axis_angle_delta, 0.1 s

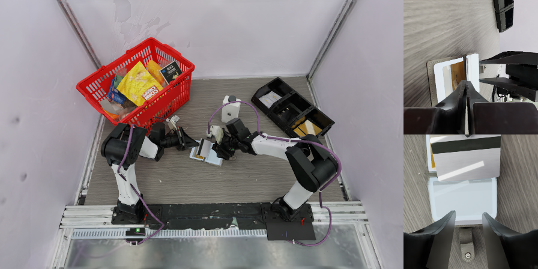R 270 -47 34, 24 63 -74, 94 -35 1, 39. L 313 63 38, 36 -88 -30, -14 -37 92, 0. Camera -171 10 952, 50 2 -86, -1 -100 -3

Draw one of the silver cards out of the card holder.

right position: -0.4 -0.5 -0.5; rotation: -0.75 0.63 -0.21 2.1; gripper: 4.0
left position: 0.2 0.1 -0.5; rotation: 0.47 0.43 0.77 1.5; gripper: 0.0
